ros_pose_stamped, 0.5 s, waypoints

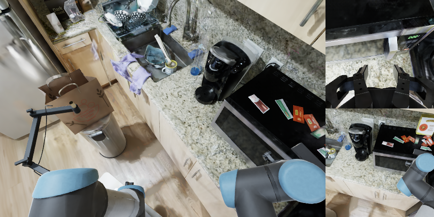R 475 -279 317, 42 -21 -88, -45 -90 0, 48. Camera 163 -30 917, 42 29 -86, 57 -82 0
pose: {position: {x: 0.4752, y: -0.2790, z: 0.3169}, orientation: {x: 0.944, y: -0.222, z: 0.238, w: 0.056}}
gripper: {position: 0.0477}

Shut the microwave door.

pose: {position: {x: 0.4655, y: -0.2759, z: 0.3199}, orientation: {x: 0.945, y: -0.222, z: 0.233, w: 0.053}}
gripper: {position: 0.0849}
